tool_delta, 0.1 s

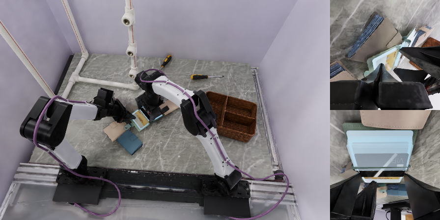R -75 867 506, -6 100 6, 63 8 -78, 88. L -143 874 493, 54 74 40, 58 -67 46, 0. Camera 910, 2 85 52, 100 -2 0

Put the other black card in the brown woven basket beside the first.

R501499498500500500501 L500494504502501499500
